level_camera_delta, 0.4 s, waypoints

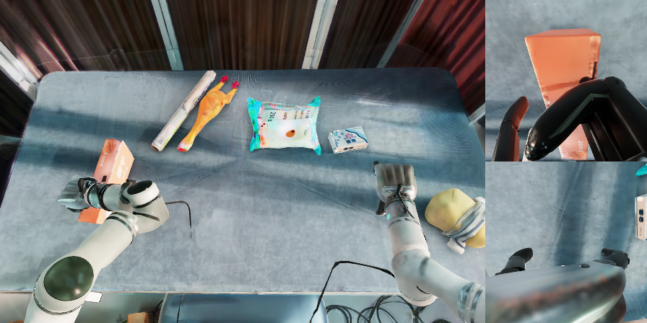R 320 746 303, 1 100 8, 10 -8 99, 100, tips -1 71 137, -7 157 143, -16 79 91, -33 80 77, -49 79 65. L -403 784 319, 6 94 34, -98 0 18, 93, tips -9 72 142, -3 152 150, 11 78 90, 26 80 78, 42 87 67. Camera 863, -2 88 47, 100 3 0

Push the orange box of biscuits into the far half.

R500500500500500500504t500501500 L499502499500501500507
